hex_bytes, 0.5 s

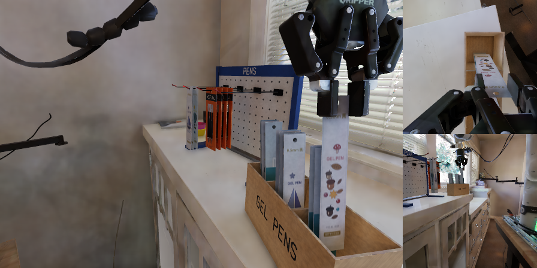R 152 35 235, 3 98 -17, -99 0 -15, 33. Camera 272, 0 27 96, 100 0 0

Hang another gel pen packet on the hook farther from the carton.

82A9C05157FA7FF997C9D
